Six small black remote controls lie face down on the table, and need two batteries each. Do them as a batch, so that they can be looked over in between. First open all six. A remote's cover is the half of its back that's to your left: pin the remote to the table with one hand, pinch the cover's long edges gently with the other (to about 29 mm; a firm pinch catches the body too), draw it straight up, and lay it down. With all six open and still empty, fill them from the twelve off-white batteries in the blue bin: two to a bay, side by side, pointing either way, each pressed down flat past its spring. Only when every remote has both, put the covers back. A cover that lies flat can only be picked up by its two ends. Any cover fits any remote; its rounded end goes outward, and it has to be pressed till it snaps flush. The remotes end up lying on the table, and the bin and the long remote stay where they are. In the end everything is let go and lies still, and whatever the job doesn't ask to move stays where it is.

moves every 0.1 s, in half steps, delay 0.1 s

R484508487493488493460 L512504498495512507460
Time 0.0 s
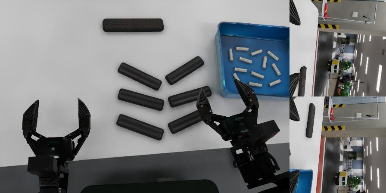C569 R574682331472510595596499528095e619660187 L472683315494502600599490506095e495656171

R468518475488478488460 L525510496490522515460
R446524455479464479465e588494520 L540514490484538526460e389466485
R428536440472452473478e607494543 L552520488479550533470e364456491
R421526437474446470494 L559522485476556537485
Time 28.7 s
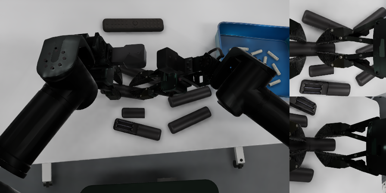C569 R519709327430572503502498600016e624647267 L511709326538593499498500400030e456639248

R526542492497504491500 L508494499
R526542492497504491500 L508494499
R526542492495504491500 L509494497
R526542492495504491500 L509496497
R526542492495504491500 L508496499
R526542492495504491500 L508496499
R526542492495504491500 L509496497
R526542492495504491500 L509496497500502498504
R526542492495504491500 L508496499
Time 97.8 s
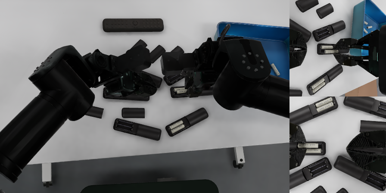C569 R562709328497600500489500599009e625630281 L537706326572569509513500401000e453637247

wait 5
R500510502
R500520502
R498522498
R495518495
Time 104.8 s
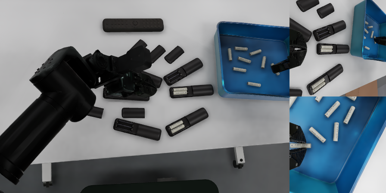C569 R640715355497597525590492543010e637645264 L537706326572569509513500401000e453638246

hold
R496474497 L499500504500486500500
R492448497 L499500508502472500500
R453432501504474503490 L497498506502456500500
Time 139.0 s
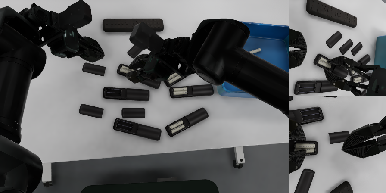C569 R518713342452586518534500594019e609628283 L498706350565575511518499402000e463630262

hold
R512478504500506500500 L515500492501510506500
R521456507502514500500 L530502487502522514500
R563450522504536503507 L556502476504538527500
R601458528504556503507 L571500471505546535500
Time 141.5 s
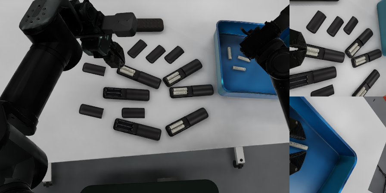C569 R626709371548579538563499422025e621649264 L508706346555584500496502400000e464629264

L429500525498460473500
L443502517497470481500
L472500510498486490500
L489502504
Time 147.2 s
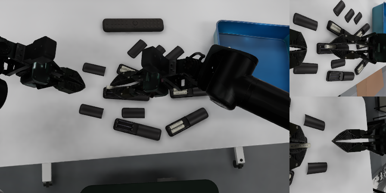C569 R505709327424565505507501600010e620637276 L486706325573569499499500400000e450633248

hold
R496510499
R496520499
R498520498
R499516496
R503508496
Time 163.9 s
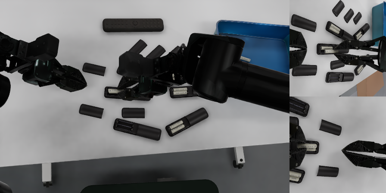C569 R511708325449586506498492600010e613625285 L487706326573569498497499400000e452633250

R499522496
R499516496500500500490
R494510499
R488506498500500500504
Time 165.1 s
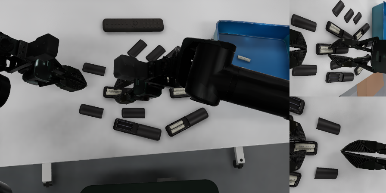C569 R508712324449586507499492600020e611626284 L487706326573569498497499400000e451632249

hold
R514478504 L525500496501500506500
R529458509 L552502494502500514500
R577452528500502502500 L588506483501504520500
R615462538498504502500 L606508480501504522500
R641470546498506500500 L592510482501504518500
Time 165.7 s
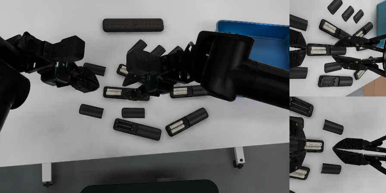C569 R518706327449586506500493600020e620623285 L498707326564577499499500400000e448632246

R635468541498504502500 L563514486501504516500
R633468541 L530518492500502510500
R637470544498504500500 L516514499
R637470542498506500500e582480468 L500518500
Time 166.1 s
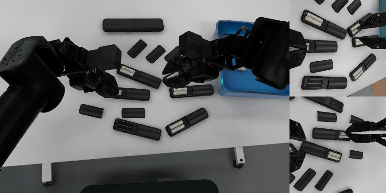C569 R546700335448585506502495600020e641618282 L509710324557582498497500400000e449633246

R637470544498506500500e576482465 L498520498
R635474541496506501500 L497520491
R639476542 L494526485
R641494546498506500500 L494522485
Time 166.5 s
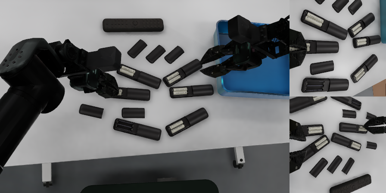C569 R576694343448585505505498600020e656613276 L510712324557582499497501400000e449633246

R639514544498506500500 L494516489
R624552534496506499500 L497502495
R613578528496506499500 L498490502
R579578514496504499500 L483476503497500495500
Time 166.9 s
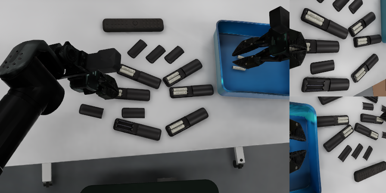C569 R600701351447585506508498600020e660614272 L509712323557582498497500400000e449633245

R549562508e478538501 L471462506500500486500
R518532503e486524500 L417472511499496480500
R504512499 L381488512498496475500
L385500512497494481500
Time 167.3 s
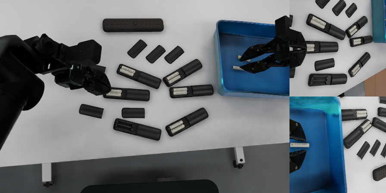C569 R607709352448585505509499600020e657618272 L500706324567575497495500400000e448632246

L419500514500496486500
L466496511501498492500
L489498508
L501496504
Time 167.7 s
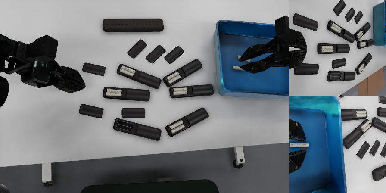C569 R606709352448585505509499600020e657619272 L486706326572569498497500400000e451632250

hold
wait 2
R500518500500502500500
R500536500
R501536496
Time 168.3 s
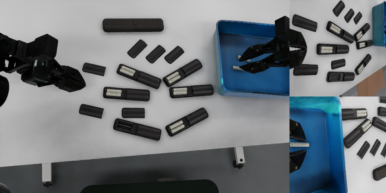C569 R606711353447585506510499600020e657619272 L486706326572569498497500400000e451632250

R501526496
R502514500
R500510500
R502506500500500500486
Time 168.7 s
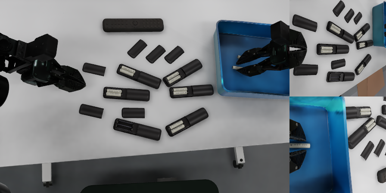C569 R606714352447585506510500600020e655621273 L486706326572569498497500400000e451632250

R500506500500500500486
R500504500500500498490
hold
hold
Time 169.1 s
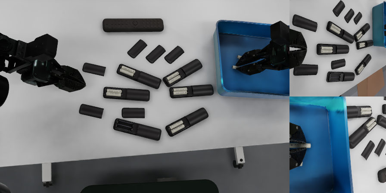C569 R606715352447585506510500600009e655622273 L486706326572569498497500400000e451632250

hold
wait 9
R502474498 L510500475500506500500
R502444498 L522500453500512500500
R492394501 L531504420500520500500
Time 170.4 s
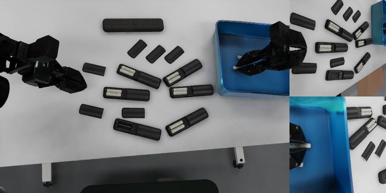C569 R607713352449586505510500599009e656620272 L487705323573569496495500400000e450632247

R480364499 L540506399498524500500
R433396475503500507500 L532506410498520500500
R392446451502502510500 L525506431500516500500
R367484429500500512500 L511504465500508502500
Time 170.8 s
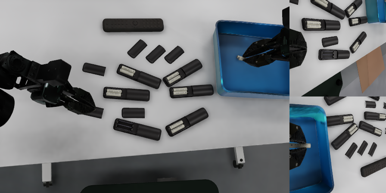C569 R596694347447584507512499599009e664613269 L495705306572568486480500402000e444631238

R370492427500502510500e498530490 L504504486
R372502425500502510500e487540494
R362508424500500512500
R366516424500500510500
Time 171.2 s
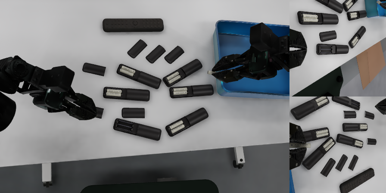C569 R574695335443582510515499599009e663618268 L495705305571569484479500402000e442631237

R368514427500502510500
R368514425500502510500
R368514425500502510500
R368516425498500510500
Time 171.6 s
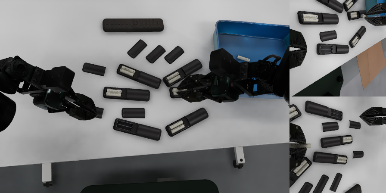C569 R549699322439578513518498598009e654627269 L495706305571569484479500402000e442631237

R368516425498500512500e425574490
R374518428498502510500e422574484
R380520429498504510500
R415528450499502508500
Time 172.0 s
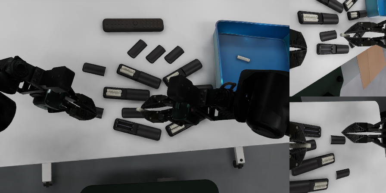C569 R524703308435575515520498598009e641640268 L495706305571569484479500402000e442631237

R448538468497500506500
R481526489
R491506495
R497496504
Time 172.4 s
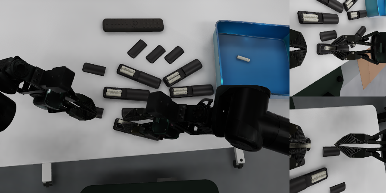C569 R515709302433573514521500598010e633645266 L495706305571569484479500402000e442631237

R497496504
R497496504
R498496502
R498496502
R498496500
hold
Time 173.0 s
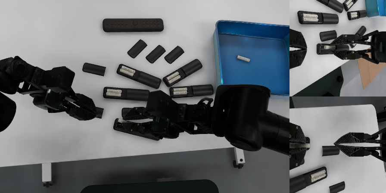C569 R515709303433573515521500598010e633645266 L495706305571569484479500402000e442631237

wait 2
R498510502
R498522502
R500524500
R500518498
R504510499
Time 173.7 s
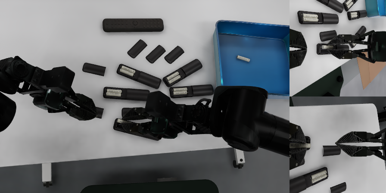C569 R514711303433573515521500598010e633646265 L495706305571569484479500402000e442631237

R510508498
R515506496
R515504496
R512504498500502500511
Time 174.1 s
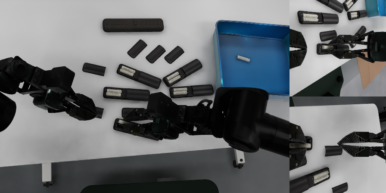C569 R516712302433573514521500598010e634646265 L495706305571569484479500402000e442631237

R510504500500502500511
R506502501500500500510
R504500501502500500505
R504502501
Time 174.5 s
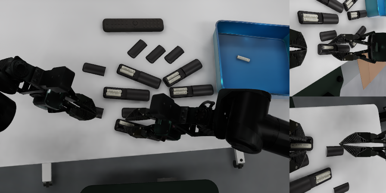C569 R517712302432572514521500598019e635646264 L495706305571569484479500402000e442631237

R504504503
R504504503
R504502503
hold
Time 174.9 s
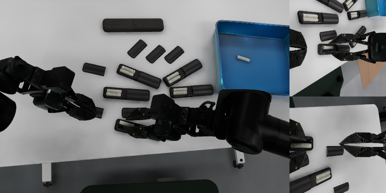C569 R517712302432572515521500598020e636646264 L495706305571569484479500402000e442631237

hold
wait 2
R511478506 L523502495501500506500
R522456514 L546504491502500512500
R562450544500502500500 L579502484503502517500
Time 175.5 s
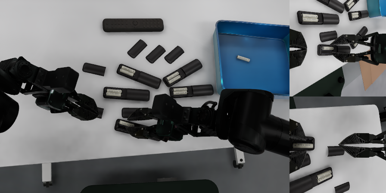C569 R519709303433573515521500598020e640644264 L499706304568572486480500402000e442630236

R595458563 L596504481505502521500
R619468579500506498500 L584506481505504519500
R618468577500506498500 L559510487506504515500
R618468577 L529514496503502509500
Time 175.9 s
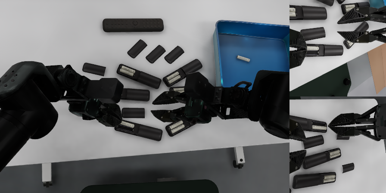C569 R537703314433573515523501597020e650637264 L513709302557581488479499402000e441630235

R620468577502504498500 L514512498
R621470580502506498500e551464482 L500516502
R620470577500506498500e541468482 L498518500
R620472577500506498500 L497518493
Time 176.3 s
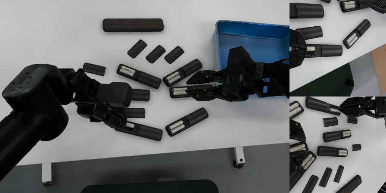C569 R561697328434573517525500597020e662628262 L516711301556582488478500402000e442631236

R620472577 L492522489
R621482580502506498500 L492520489
R623496580500506498500 L493512493
R620524573498506498500 L496500499
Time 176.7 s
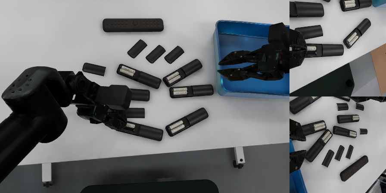C569 R587693344435574518527500596020e666622261 L516712301556582488478501402000e442632236

R616542573500506498500 L499490504
R604556563 L487474506497498495500
R598558560498506500500 L479462507498500488500
R570552545498506500500 L431474516497498481500
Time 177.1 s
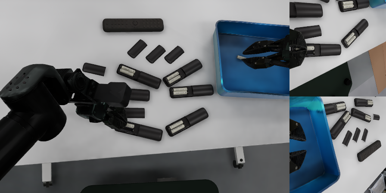C569 R610703357436574520529499596020e662624264 L514708301559579487478500402000e442631236

R544546529 L398486517494498477500
R514524512 L398500517493494483500e508512499
R503508505 L427500517496496485500e515518506
R497496504 L470500508498498490500
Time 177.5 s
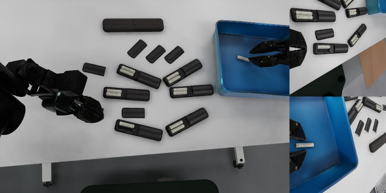C569 R615709361437575521531500595020e656627268 L498706303569571484478500402000e441630235

R496496501 L489502506
R496496501 L501496504
R496498501 L500496502
hold
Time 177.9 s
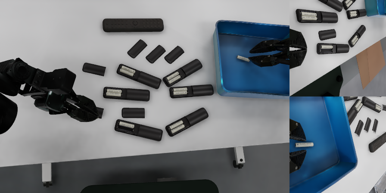C569 R615709361437575521531500595020e656627268 L496706304571569484479500402000e443632236

hold
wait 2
R498516498
R496532497
R499536496
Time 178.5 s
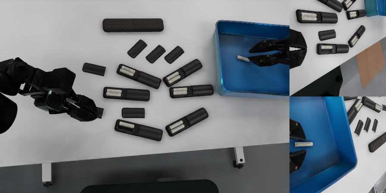C569 R615711361436574521531499595020e654627269 L496706304571568484479500402000e443632236

R501528494
R503516496
R501512496
R501508496500500500486
